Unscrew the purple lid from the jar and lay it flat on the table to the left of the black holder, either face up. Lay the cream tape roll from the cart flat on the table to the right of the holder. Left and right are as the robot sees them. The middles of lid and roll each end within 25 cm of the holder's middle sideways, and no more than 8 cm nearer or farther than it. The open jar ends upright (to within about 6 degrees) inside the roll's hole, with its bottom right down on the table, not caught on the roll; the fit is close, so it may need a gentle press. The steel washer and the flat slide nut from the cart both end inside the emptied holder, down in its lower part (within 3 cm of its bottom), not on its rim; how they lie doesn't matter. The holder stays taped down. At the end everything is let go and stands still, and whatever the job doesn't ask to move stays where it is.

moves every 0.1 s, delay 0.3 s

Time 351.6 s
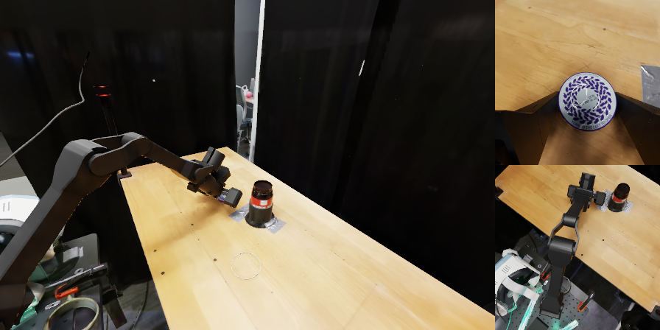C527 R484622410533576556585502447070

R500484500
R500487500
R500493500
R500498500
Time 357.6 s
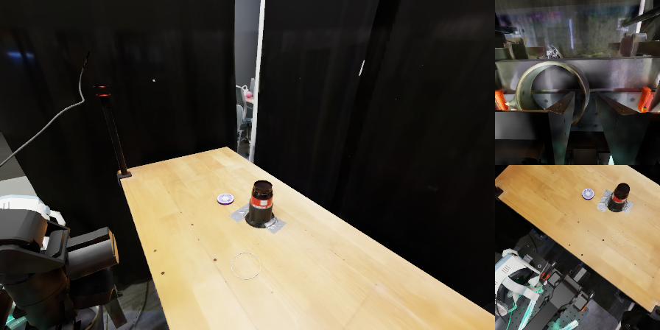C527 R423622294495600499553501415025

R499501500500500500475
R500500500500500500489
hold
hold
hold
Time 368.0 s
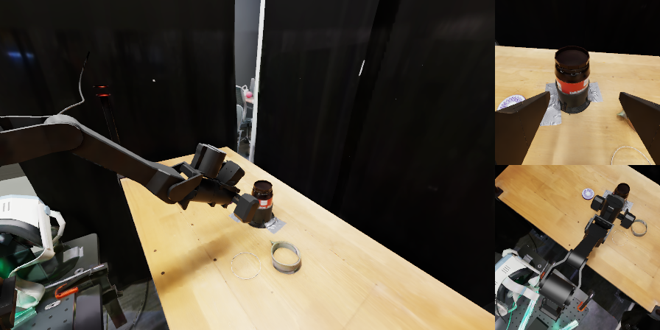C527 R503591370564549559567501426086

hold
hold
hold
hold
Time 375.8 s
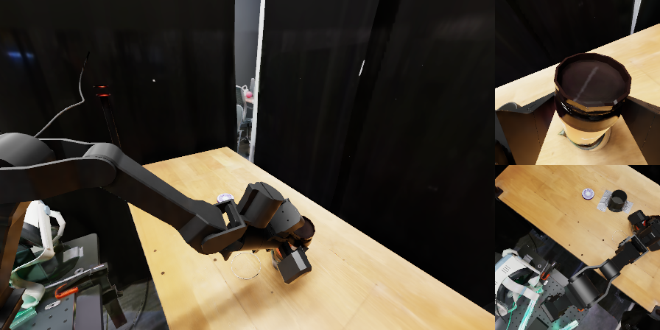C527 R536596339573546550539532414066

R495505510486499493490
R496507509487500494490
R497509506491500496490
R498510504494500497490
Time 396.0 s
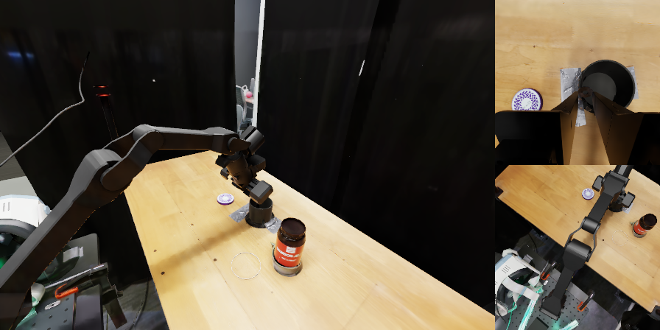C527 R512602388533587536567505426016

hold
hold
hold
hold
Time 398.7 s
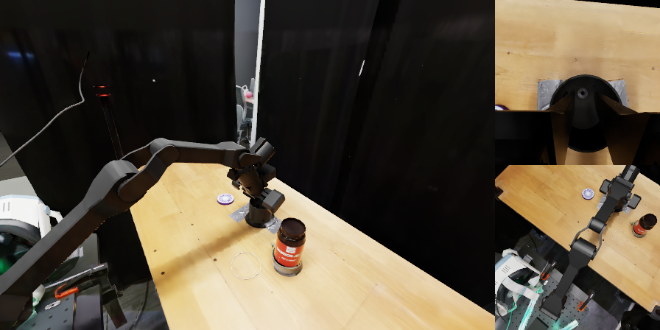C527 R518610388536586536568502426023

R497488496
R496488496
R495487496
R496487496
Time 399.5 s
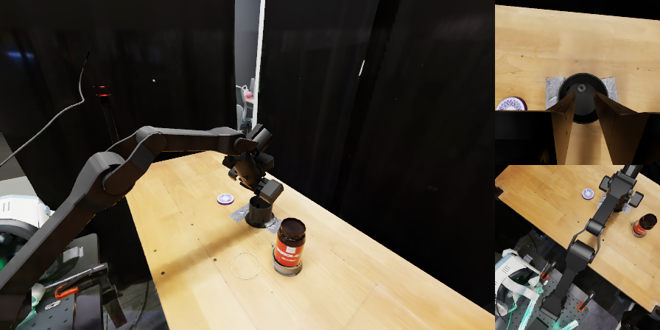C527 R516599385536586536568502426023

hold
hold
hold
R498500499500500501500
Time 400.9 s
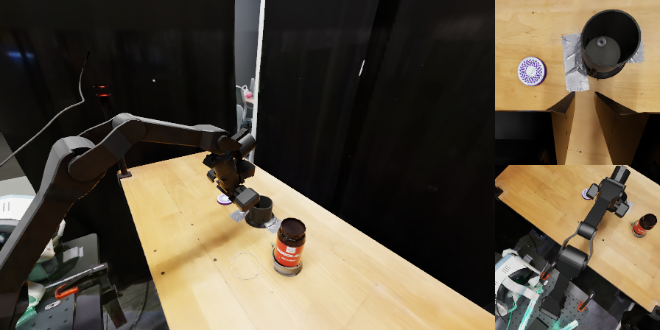C527 R492604378515594529564513424023

R426514459490505520500
R426513455489505520500
R427512452488506519500
R430510450487507518500
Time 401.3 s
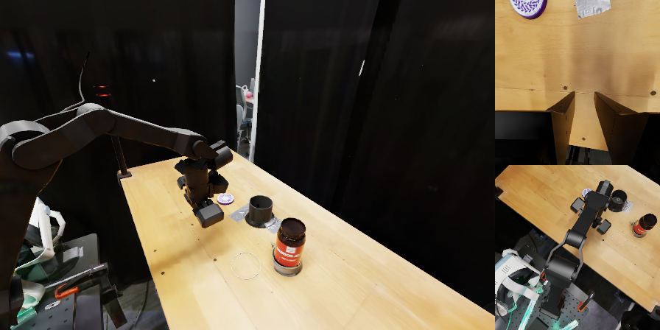C527 R465609364492598518554519418023

R433508449486507516500
R438506448487506515500
R443505450487506514500
R450504453487506512500
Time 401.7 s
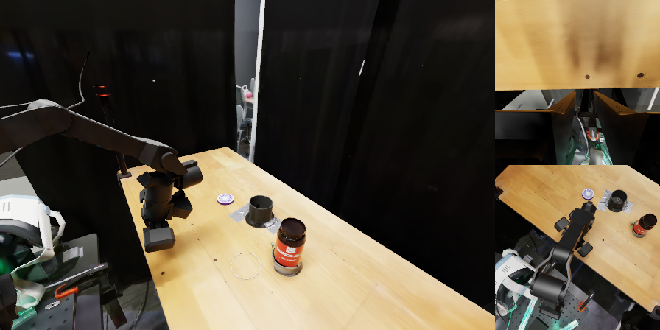C527 R433612342466594501541515410023

R456502458488505511500
R463502463490505509500
R471501470492504507500
R479501478494502504500
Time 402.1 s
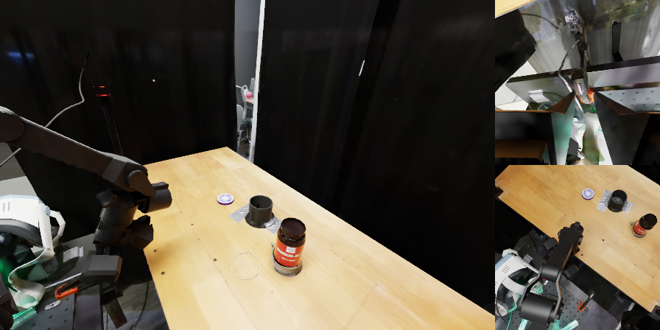C527 R413613322451586488531505405023

R488500487496501503500
R495500495
hold
hold
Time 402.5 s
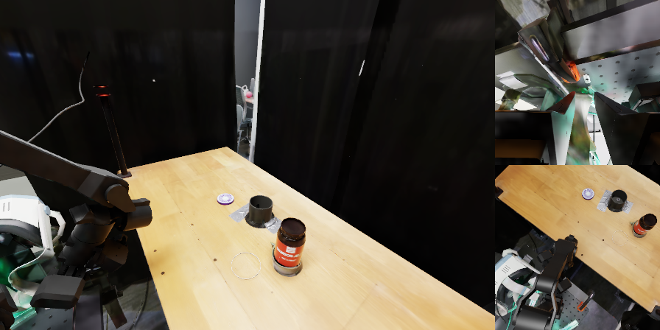C527 R404613313445582483528499404023

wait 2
R498505497500499500500
R497509495500498500500
R497510494500498500500
R497509495500497500500
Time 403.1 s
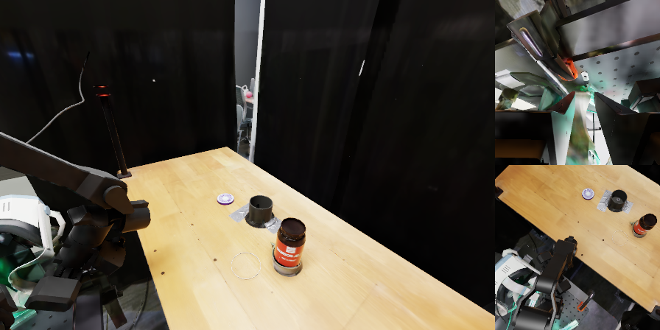C527 R403613312444581482528498404023

R497508496
R497507496
R497507496500499500500
R497507497500498500500
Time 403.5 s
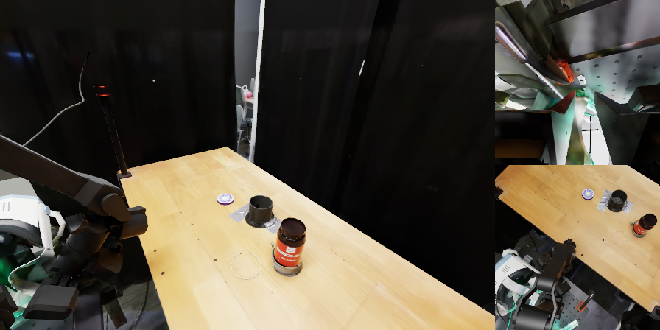C527 R402617310445581481531498405023

R497506498
R498505498
R498505498500499499500
R498504498
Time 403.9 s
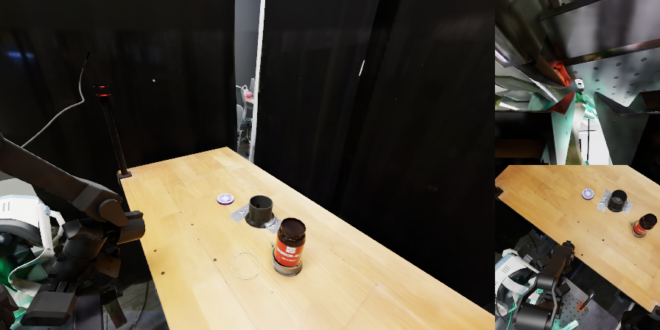C527 R401619309445581480532498405023

R499503499
R499503500
R497503500
R496503500
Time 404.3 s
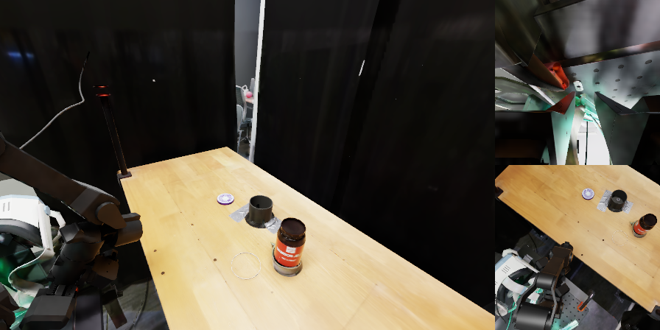C527 R400621308446581479534498406023

R497503500
R497504500
R496503500
R496503500
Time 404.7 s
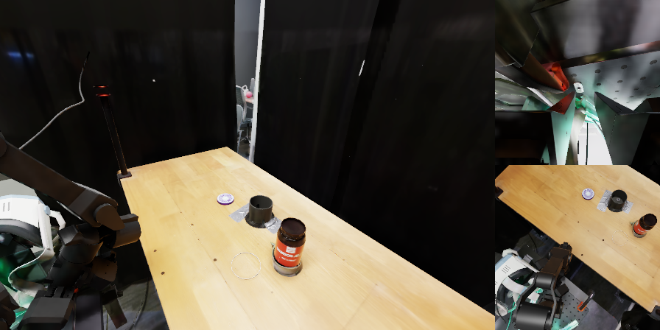C527 R399622308446582479534498406023

R497503499
R498503500
hold
hold
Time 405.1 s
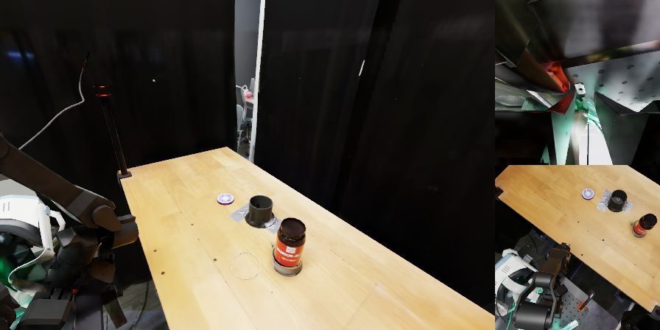C527 R398623308446582479534498406023

hold
hold
hold
hold
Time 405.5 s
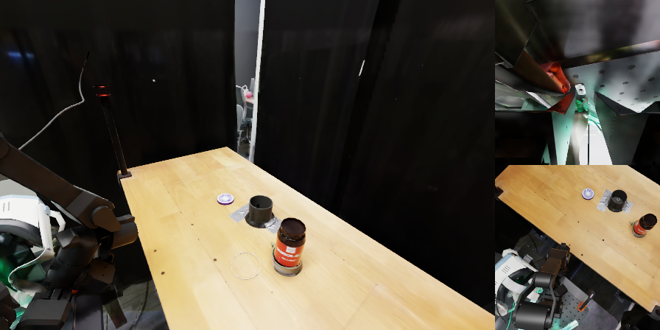C527 R398624308446582479533498406022

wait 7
R499500499500499501495
R499500499500499501495
R499500499499500500495
R500501498499500499495
R499501499499500500495
R500500499500500501495
R500500498500500500495
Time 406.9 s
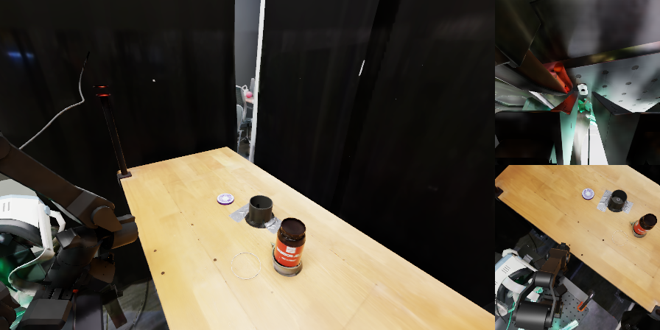C527 R397624308446582480533499406014

R500500498500500500495
R500501499499499500495
R500500499499500500495
R500500499500500500495
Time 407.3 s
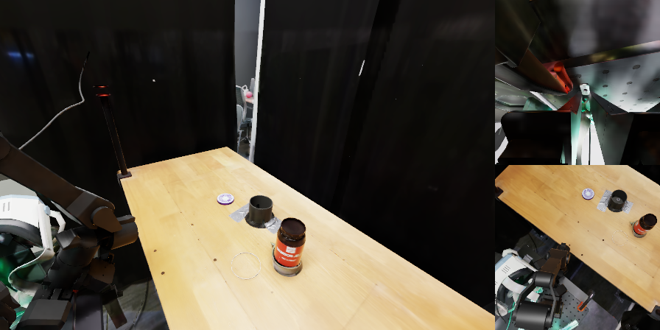C527 R397624308445581480533500406007

R500500499500500500507
hold
hold
hold
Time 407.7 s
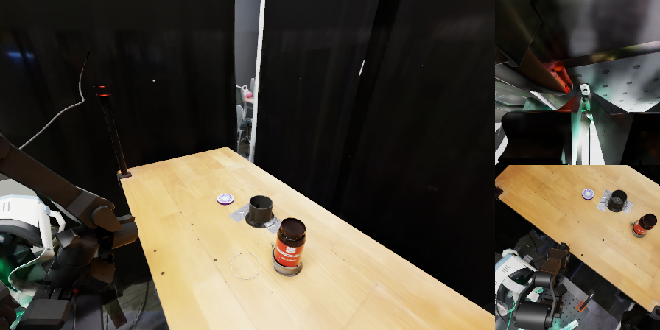C527 R397624308445581480533499406007

R504496500
R507491502
R509488504
R509487505
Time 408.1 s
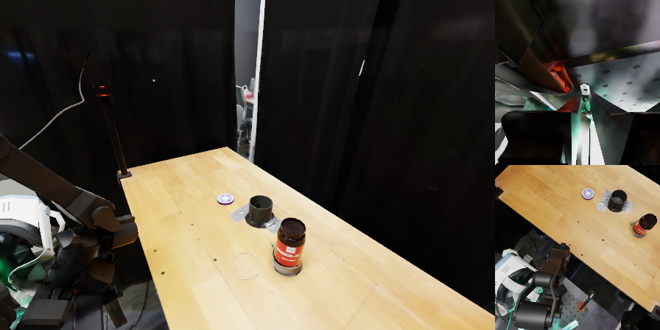C527 R397624308446581480533499406007

R507490504
R507490504
R508488504
R509487505
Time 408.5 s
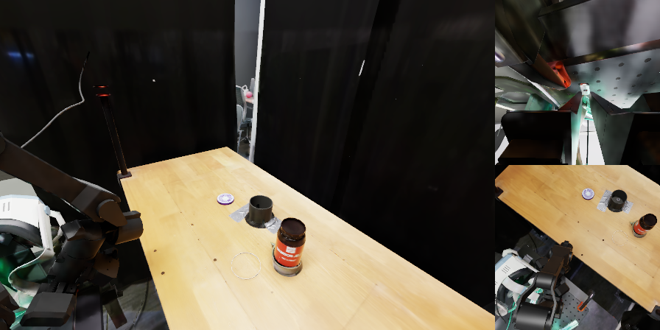C527 R401620309446581479533498406007

R509487505
R507490504
R504495502
R502498501
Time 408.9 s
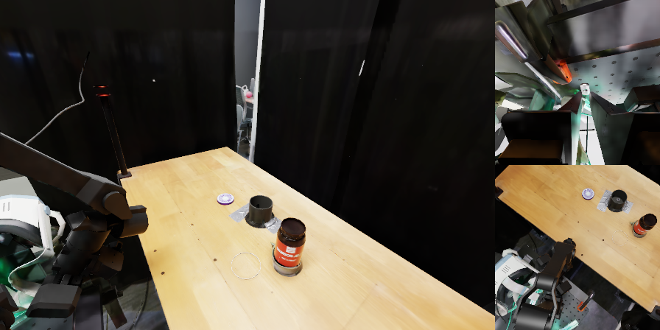C527 R403615310446581479533498406007

R500499501
hold
R502499503
R508499509503499499500
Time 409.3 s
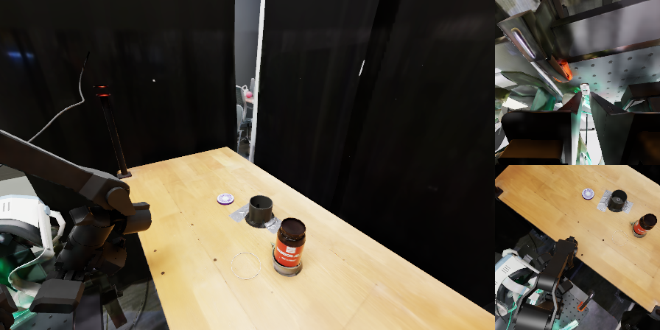C527 R405614311446581479534498406007

R516500518506498496500
R525500527508497494500
R533499535510497493500
R540498541511496491500
R547497546512495489500
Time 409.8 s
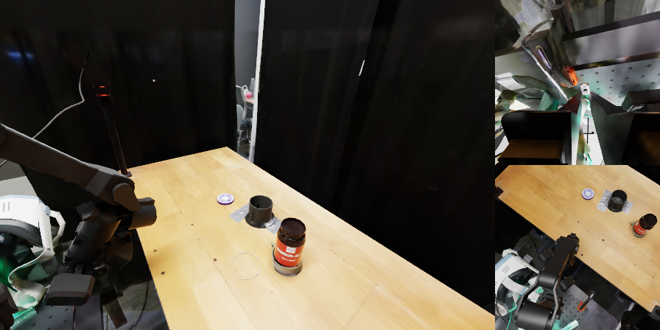C527 R409614316449584482535501406007

R554496550513495487500
R561495553514495486500
R565494553514494485500
R568492553514494483500
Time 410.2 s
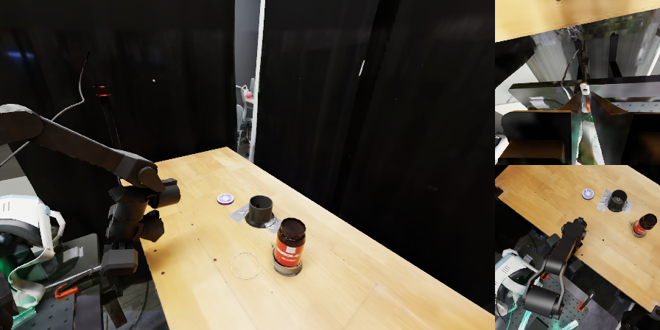C527 R425614333460591492541510410007

R571490551513495482500
R573488548512495481500
R574486545511495481500
R572485540511496481500
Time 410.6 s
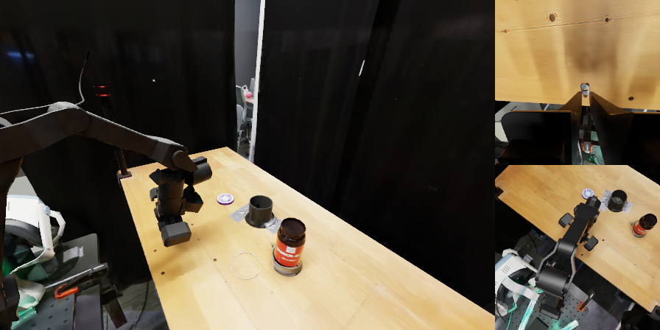C527 R455612357483598510552518417007

R570484535510497481500
R566483530508497481500
R561482526507498482500
R555483520506499484500
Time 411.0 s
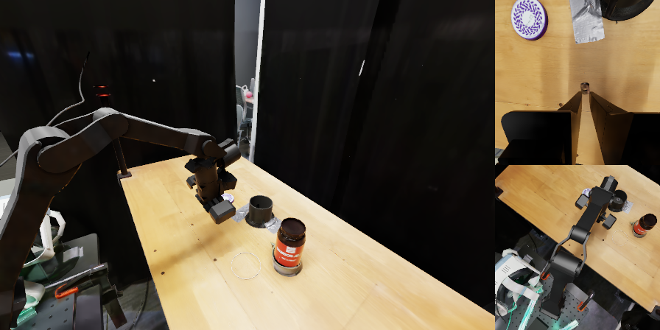C527 R480609372504597523561516422007

R548485515505499486500
R540487511504499488500
R532488508503499490500
R523490506502499492500
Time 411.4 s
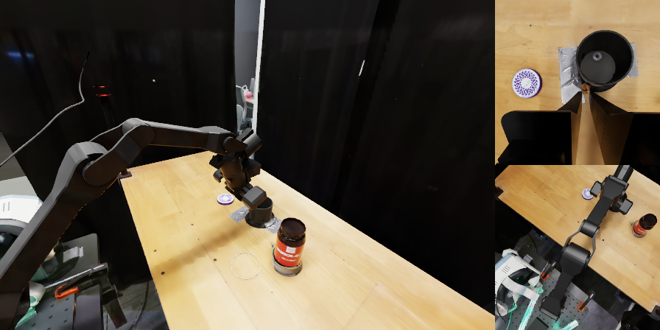C527 R504603382525591532566508425007

R514495503501500495500
R505498501
hold
hold
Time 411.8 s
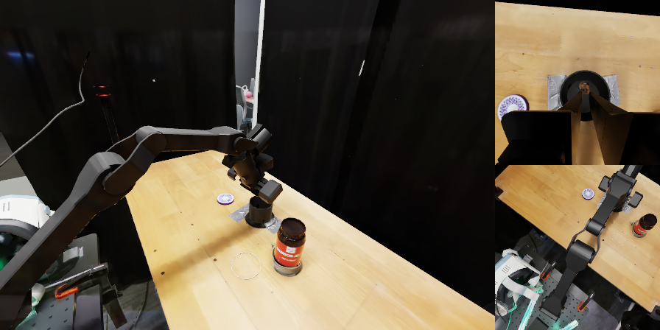C527 R515600386535586536568503426007

R501498500
hold
hold
hold
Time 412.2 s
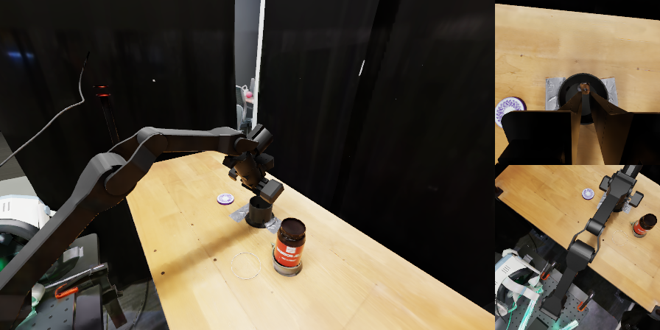C527 R516600386536586536568502426007

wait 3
R505515504
R513545510500500501500
R513554512
R506533506
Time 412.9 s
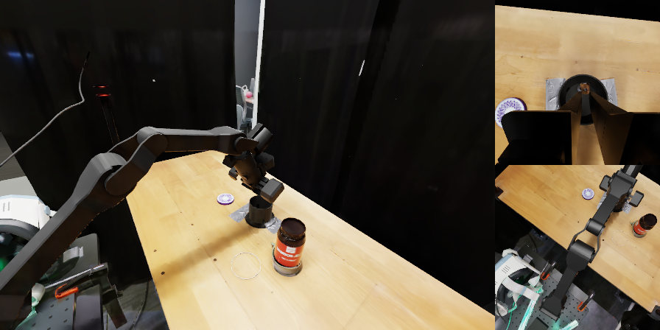C527 R517601386537586536568502426007

R502507501
R505489503503500498500
R501496502
hold
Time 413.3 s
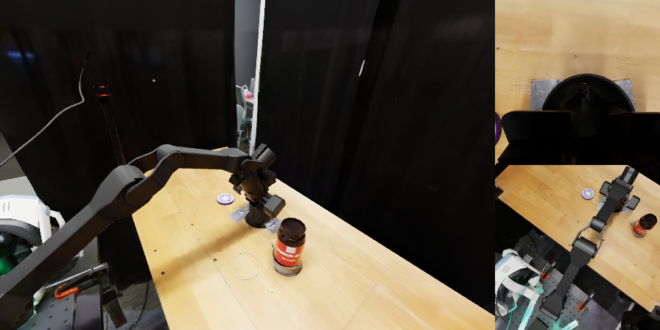C527 R520616389536586535568501427007

hold
hold
hold
R500500500500500500514
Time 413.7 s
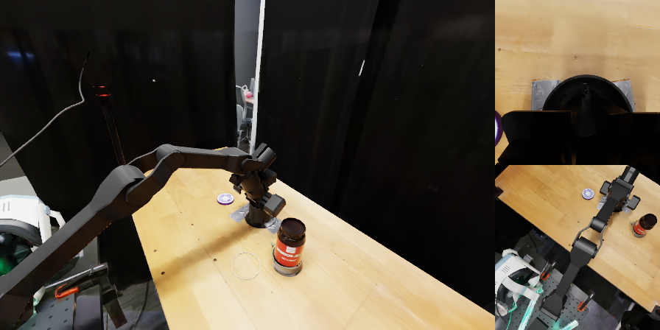C527 R520615389536586536568502427007

R500500500500500500509
R499494498
R497490496
R496487497
R496486497
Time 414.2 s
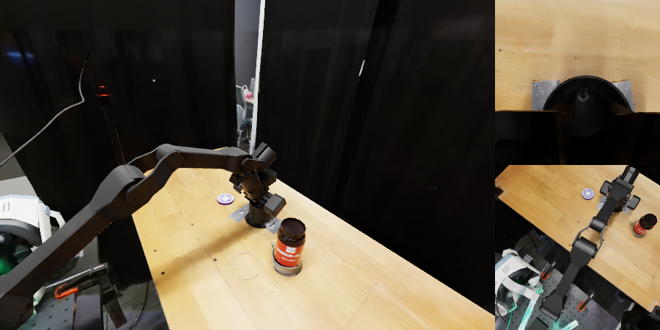C527 R520615389536586536568502427016

R496486496
R496485496
R496486497
R496487497
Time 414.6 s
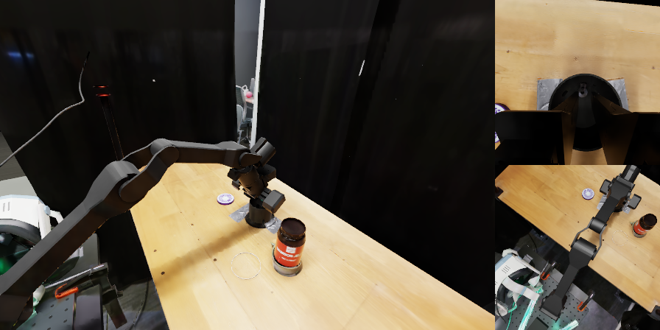C527 R518609387536586536568502427015

R496486497
R496486496
R496486496
R496485497
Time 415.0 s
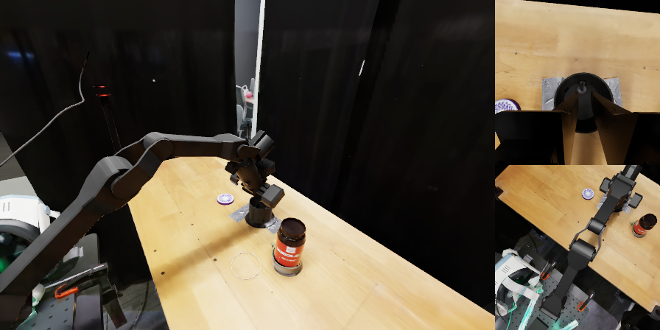C527 R517604386536586536568502427015

R498490498
R499497500
hold
hold
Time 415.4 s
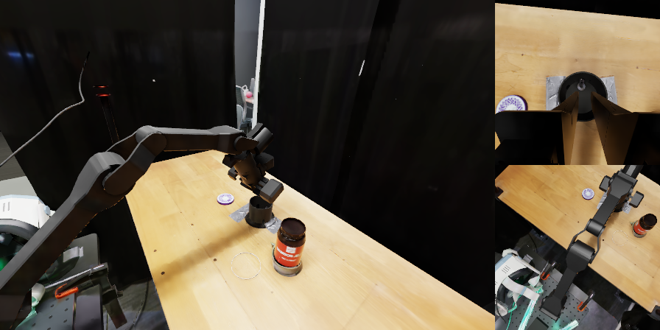C527 R515599385536586536568502427015

hold
hold
hold
hold
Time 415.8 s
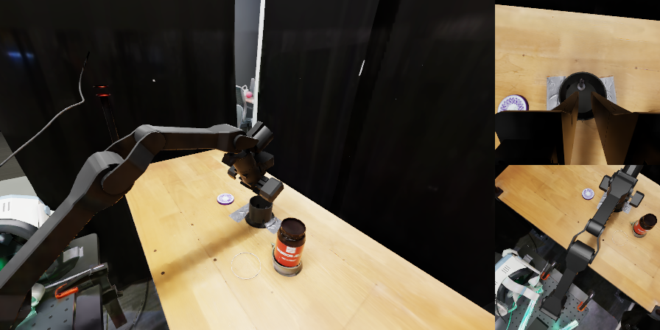C527 R515599385536586536568502427015

hold
hold
hold
hold
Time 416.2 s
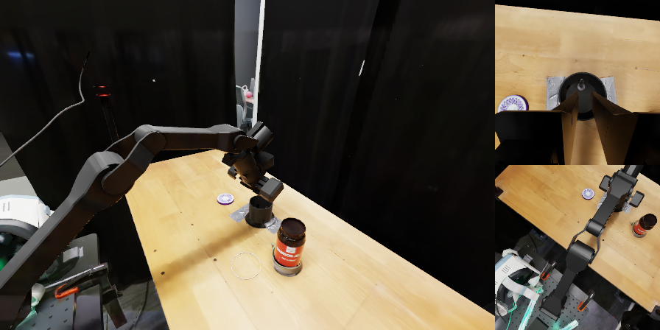C527 R515599385536586536568502427015

hold
hold
hold
hold
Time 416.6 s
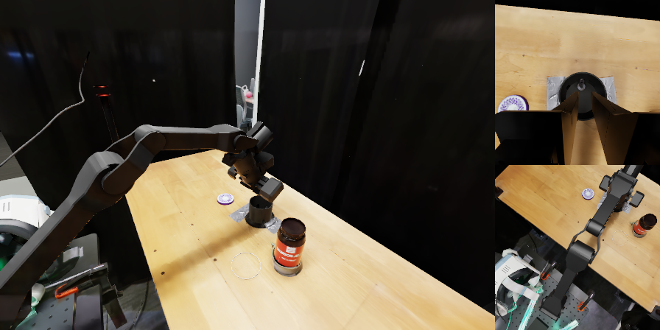C527 R515599385536586536568502427015

done
